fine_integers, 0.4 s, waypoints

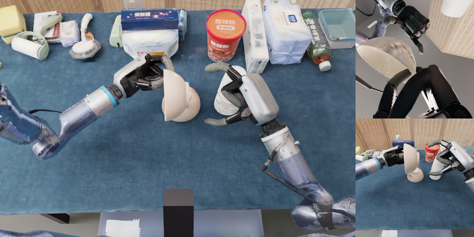R 343 -66 190, 0 100 0, 82 0 57, 98, tips -34 63 141, -32 155 135, -35 79 81, -47 80 67, -56 85 47. L 393 16 194, -27 -81 52, 95 -32 -2, 3, tips 18 100 108, 41 113 130, 33 87 75, 49 84 63, 61 85 46. Camera -1 0 701, 49 1 -87, 0 -100 -1
34345,-6626,19045,-8593,-16449,-16377,9811,-3389,6250,14119,-3217,15516,13545,-3461,7857,8081,-4667,8042,6726,-5579,8486,4692,39306,1598,19401,9487,6988,-17172,279,1778,10002,10806,4111,11345,13020,3296,8652,7532,4907,8442,6291,6082,8513,4610

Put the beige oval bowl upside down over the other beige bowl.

34365,-6657,19015,-8600,-16428,-16371,10297,-3387,6321,14102,-3231,15473,13553,-3458,7857,8077,-4671,8041,6730,-5579,8486,4692,39227,899,19603,9304,6596,-17192,0,1776,10003,10805,4109,11328,13013,3296,8652,7532,4907,8442,6291,6079,8515,4607
